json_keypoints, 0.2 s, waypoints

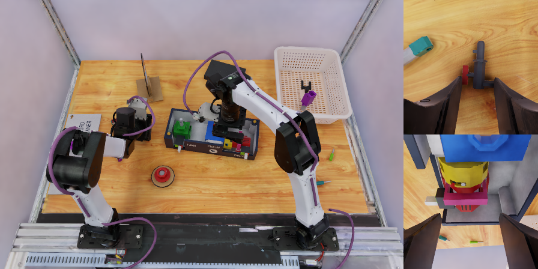R 338 -107 106, -1 -4 -100, 99 -17 0, 73. L 402 243 24, 79 -17 -58, -21 -98 1, 40. Camera -171 17 974, 50 1 -87, 1 -100 0
{"right": {"points": [339.6, -101.9, 226.1, 292.6, -98.9, 106.4, 384.0, -114.5, 106.0]}, "left": {"points": [306.4, 263.5, 94.0, 395.4, 213.4, 24.2, 407.8, 272.4, 23.7]}}

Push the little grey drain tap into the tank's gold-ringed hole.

{"right": {"points": [345.3, -136.0, 248.5, 302.7, -128.0, 127.3, 392.7, -151.7, 129.8]}, "left": {"points": [289.9, 248.6, 141.3, 381.0, 223.8, 66.5, 384.6, 243.4, 67.1]}}
